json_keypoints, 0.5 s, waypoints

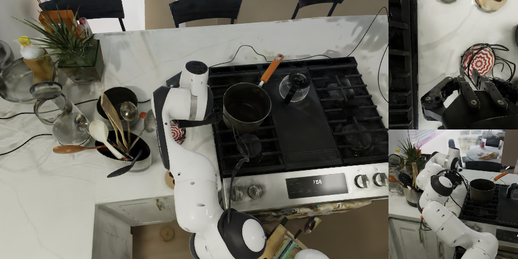R 681 -179 85, 7 11 -99, 54 83 13, 26. Camera 298 162 1031, 32 -33 -89, -72 -69 0
{"arm": {"points": [672.9, -192.2, 204.4, 668.6, -197.6, 82.4, 693.4, -159.5, 88.5]}}

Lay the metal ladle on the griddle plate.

{"arm": {"points": [666.3, -193.3, 307.8, 674.7, -194.0, 185.9, 694.9, -154.0, 195.8]}}
